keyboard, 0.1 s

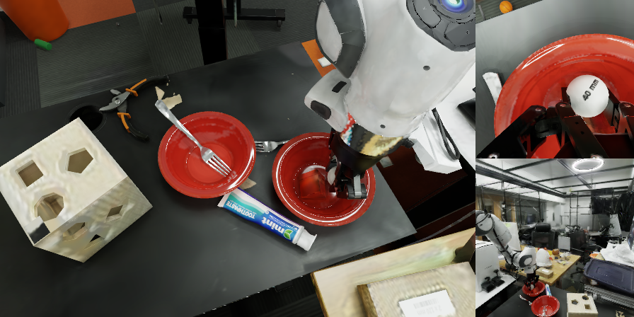R 169 503 215, 1 100 0, 1 0 -100, 37. Camera 534, -1 89 45, 100 1 0

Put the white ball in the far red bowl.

-
